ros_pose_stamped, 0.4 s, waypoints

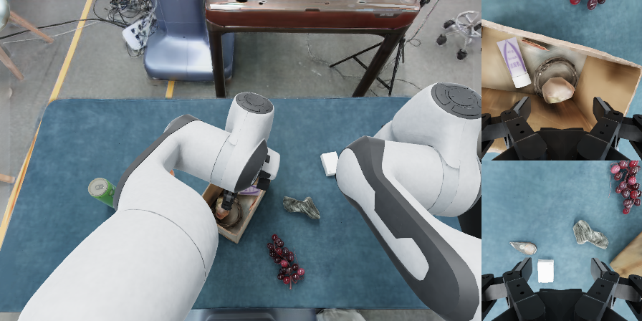R 470 -295 251, 0 0 -100, -22 98 0, 74. L 457 11 152, -23 14 -96, -94 21 26, 77. Camera 245 -16 875, 39 0 -92, 3 -100 1
right_pose: {position: {x: 0.4697, y: -0.2954, z: 0.2511}, orientation: {x: -0.108, y: 0.994, z: 0.001, w: 0.002}}
right_gripper: {position: 0.0738}
left_pose: {position: {x: 0.4570, y: 0.0109, z: 0.1518}, orientation: {x: 0.614, y: -0.777, z: -0.128, w: 0.047}}
left_gripper: {position: 0.0768}

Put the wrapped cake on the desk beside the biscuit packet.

right_pose: {position: {x: 0.4697, y: -0.2954, z: 0.2511}, orientation: {x: -0.109, y: 0.994, z: 0.001, w: 0.002}}
right_gripper: {position: 0.0742}
left_pose: {position: {x: 0.4477, y: 0.0213, z: 0.0883}, orientation: {x: 0.616, y: -0.777, z: -0.122, w: 0.050}}
left_gripper: {position: 0.0770}
